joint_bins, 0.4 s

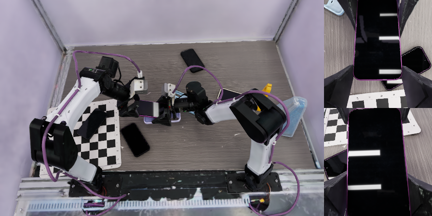R joints 38 106 46 46 -50 -8, 267 66 104, 2 99 -16, 100 -3 -5, 75. L joints -16 86 72 -59 43 66, 268 130 159, 0 -72 -70, -100 -1 1, 71. Camera -202 12 948, 50 3 -86, -2 -100 -4

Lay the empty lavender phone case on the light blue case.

113 120 115 132 117 126 208 161 127 129 99 149 166 172
